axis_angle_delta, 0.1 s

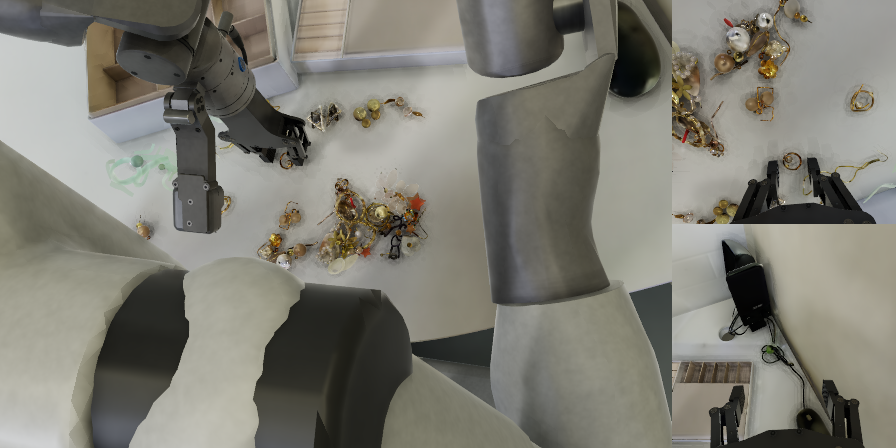R 474 -230 235, 83 11 -55, 14 -99 1, 72. L 317 39 17, 1 0 -100, 5 100 0, 29. Camera -35 -363 813, 31 36 -88, 19 -93 -31

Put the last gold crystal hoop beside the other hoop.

left position: -0.1 0.0 -0.5; rotation: 0.12 0.97 -0.22 0.3; gripper: 2.8
